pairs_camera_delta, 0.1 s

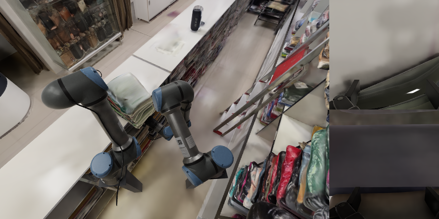R -201 29 1222, -80 -61 2, -55 71 -45, 87. L -395 -104 1239, 54 39 74, 57 -82 1, 87. Camera 1326, 0 -53 -85

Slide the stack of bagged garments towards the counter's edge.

R: grip=+1 | L: position x=+2 y=+4 z=-4 rotation rx=+0.1 ry=-0.5 rz=-0.8 grip=+1
